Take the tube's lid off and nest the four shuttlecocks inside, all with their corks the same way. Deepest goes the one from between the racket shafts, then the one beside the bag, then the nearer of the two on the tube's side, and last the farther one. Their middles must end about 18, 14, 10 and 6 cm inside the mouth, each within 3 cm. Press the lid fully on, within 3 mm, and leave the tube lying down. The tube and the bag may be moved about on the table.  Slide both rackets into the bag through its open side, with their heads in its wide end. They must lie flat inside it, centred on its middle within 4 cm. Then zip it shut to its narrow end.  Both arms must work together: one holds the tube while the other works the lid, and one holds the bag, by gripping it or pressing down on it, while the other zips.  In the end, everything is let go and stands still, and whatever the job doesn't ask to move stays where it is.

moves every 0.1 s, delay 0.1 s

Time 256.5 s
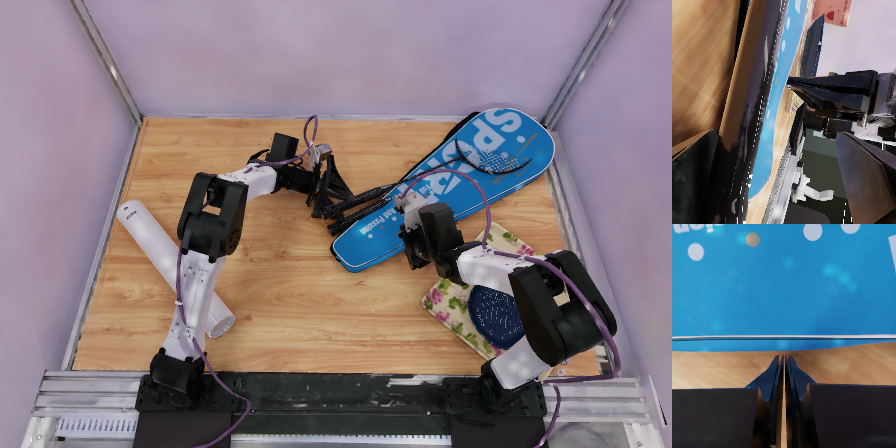C560 R541739375467572561588499548000 L508730401595530494529405490087

R492501506 L507502511530492506500
R493501504 L508504513530492507500
R494500503 L508503516530491507500
R494500504 L509501520531491507500
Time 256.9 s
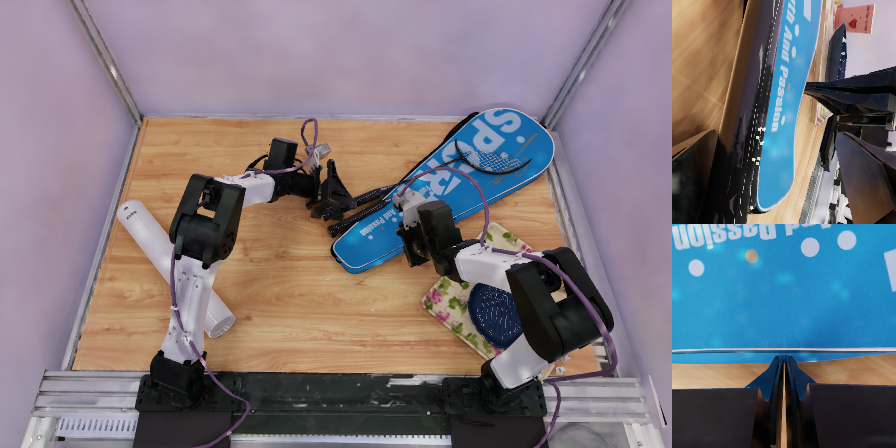C560 R541740376467572561588499548000 L508732399594534502534409475087

R494500504 L509500522531491508500
R494500503 L509501524531491508500
R495500502 L509502524531491508500
R498500501 L509501523531491508500
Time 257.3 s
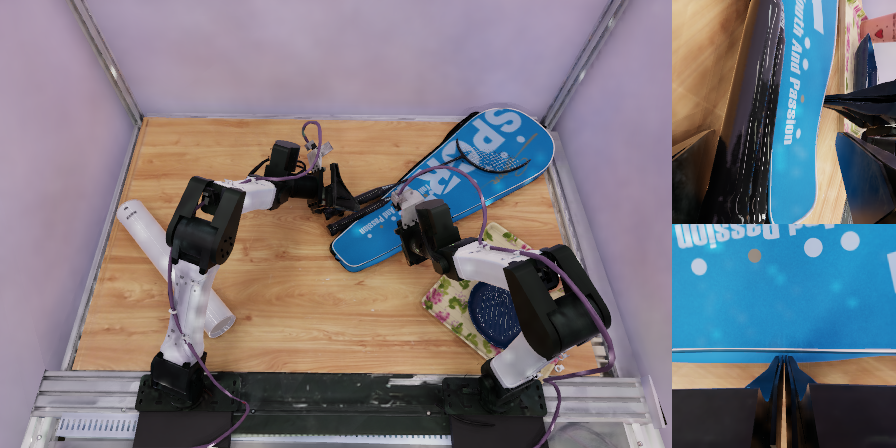C560 R540740377467572561587499549000 L510733401591538515541419457087

L508501524530490508500
L507501525530490509500
L506501525530489509500
L504500523524491507500
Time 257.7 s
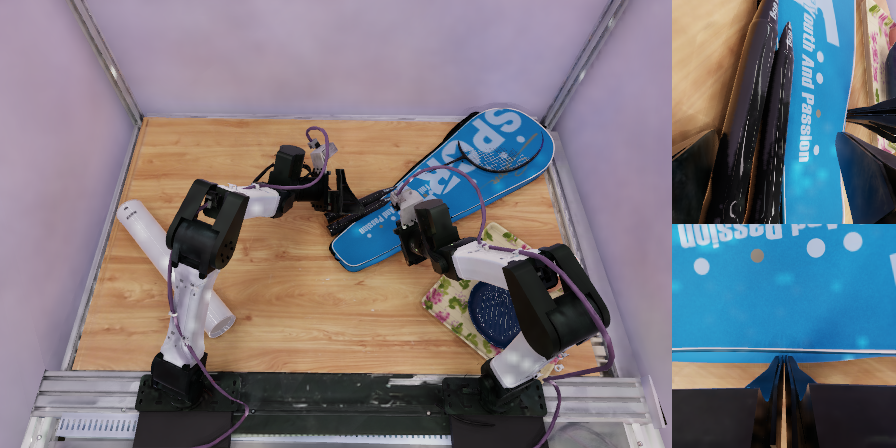C560 R539740377467572561587499549000 L511734403589539526546430445087

L502499520518492505500
L501498519513493503500
L499499516510494503500
L500500514509494503500
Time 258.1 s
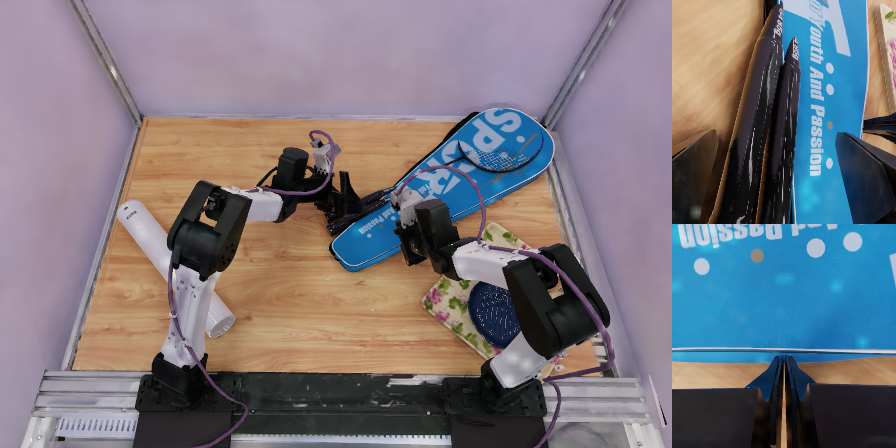C560 R539740377467572561587499549000 L512733405587538532550438439087

L500500512508495503500
L500500511507495502500
L500501507504497501500
L500501504502498501500
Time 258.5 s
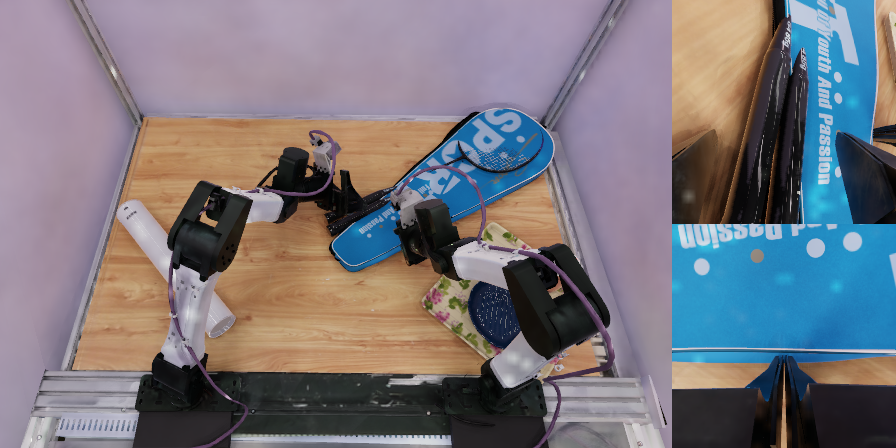C560 R539740377467572561587500549000 L512733408585537537553443437087

L500501502
L500502500
hold
hold
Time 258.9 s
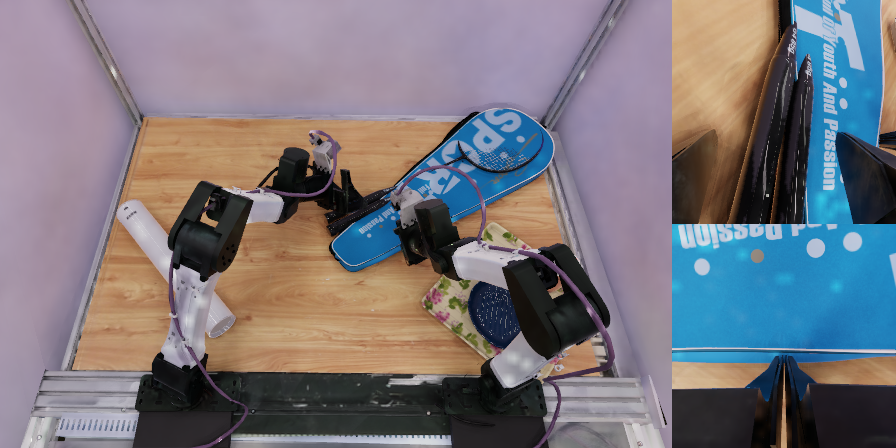C560 R539740377466572561587500549000 L512733409584537539554445437087

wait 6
L500501492499499500500
L499501485
L500502479499497500500
L501497480501496499500
L503496483501494499500
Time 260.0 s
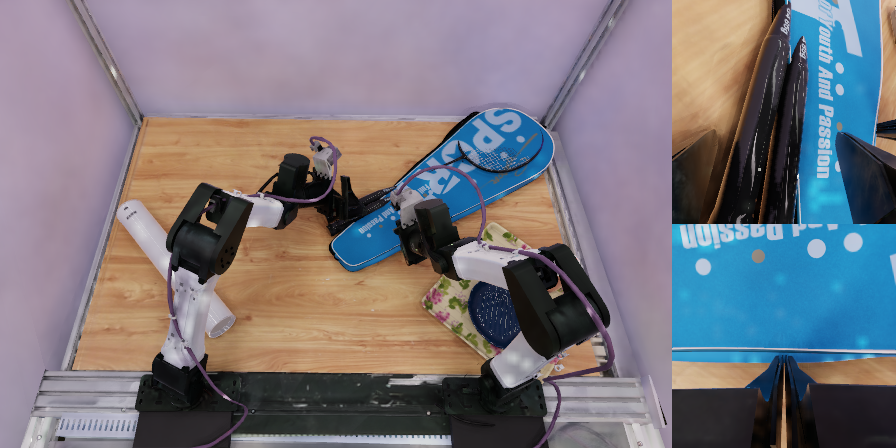C560 R539740377466572561587500549000 L512735404584539538554444437087

L505495486501493499500
L506495489501493499500
L507495489501493499500
L507495490501493498500
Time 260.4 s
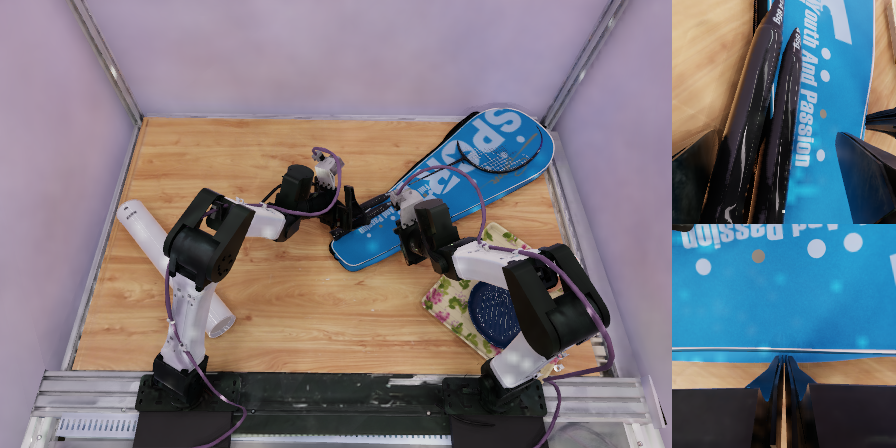C560 R539740377466572561587500549000 L514735398582539541557445439087

L507495491501493498500
L507494491501493498500
L507494491501493498500
L505494494500494498500
